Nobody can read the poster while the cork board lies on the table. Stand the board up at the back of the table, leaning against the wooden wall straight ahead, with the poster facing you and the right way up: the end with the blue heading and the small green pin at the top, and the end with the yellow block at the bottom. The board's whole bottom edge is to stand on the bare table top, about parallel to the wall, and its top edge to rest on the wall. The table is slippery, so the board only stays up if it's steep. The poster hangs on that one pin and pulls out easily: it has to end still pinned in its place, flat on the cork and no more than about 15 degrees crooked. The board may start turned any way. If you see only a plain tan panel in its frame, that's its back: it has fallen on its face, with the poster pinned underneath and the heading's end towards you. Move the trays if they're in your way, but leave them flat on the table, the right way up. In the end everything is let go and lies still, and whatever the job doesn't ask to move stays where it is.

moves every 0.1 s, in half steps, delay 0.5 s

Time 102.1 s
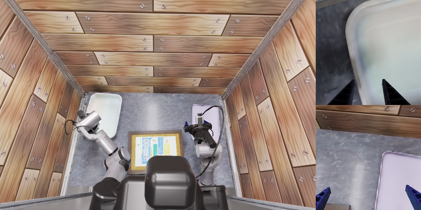C565 R564763347492558581599497512104e570760242 L397789334476596512528495596040e448745281

L594484525503550509500e418512461
L614508503497554505500e392510453
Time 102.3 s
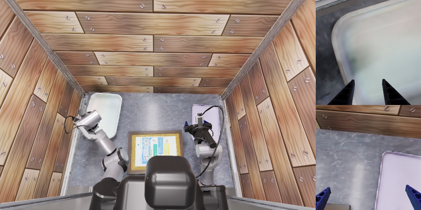C565 R564763347492558581599497512104e570760242 L398782343473593524539488591040e445746280

L626526479490556500500e348508442
L622548445480554501500e297504436
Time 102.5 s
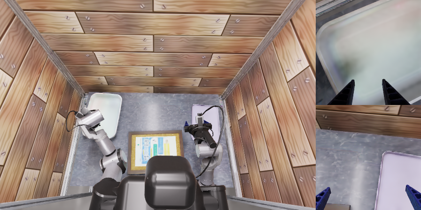C565 R564763347492558581599497512104e570760242 L403777349473590533552485584040e444747279

L615566406467554502500e271488445
L606568381455550498500e262464473
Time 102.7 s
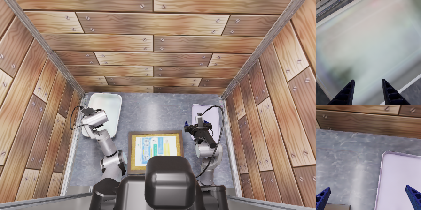C565 R564763347492558581599497512104e570760242 L409775351475589538564486576040e446748278

L589562362443546498500e255440505
L572552355436540498500e247422541
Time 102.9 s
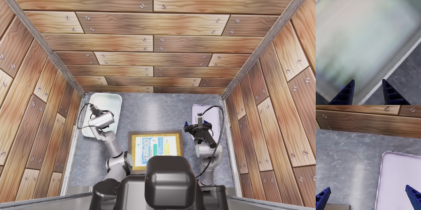C565 R564763347492558581599497512104e570760242 L422776351482589542578487561040e452750275

L532574304423540510500e299424532
L494584307428524516500e391452503
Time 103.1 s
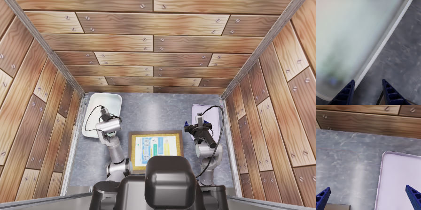C565 R564763347492558581599497512104e570760242 L434783346488590543589491545040e452755266

L481566337445518516500e463488480
L500534403474518506500e517526468
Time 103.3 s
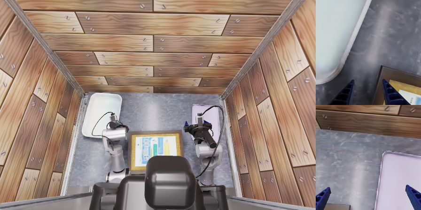C565 R564763347492558581599497512104e570760242 L446790337496591541595491529040e446758258

L514516447488512499500e535540466
L504508476493504500500e538540473
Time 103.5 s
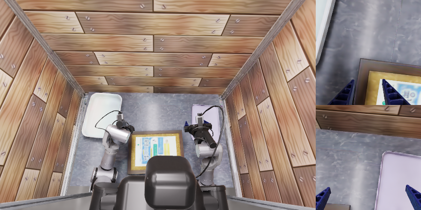C565 R564763347492558581599497512104e570760242 L457793328505596527599491514040e423750262

L500502493e540540477
Le541540475
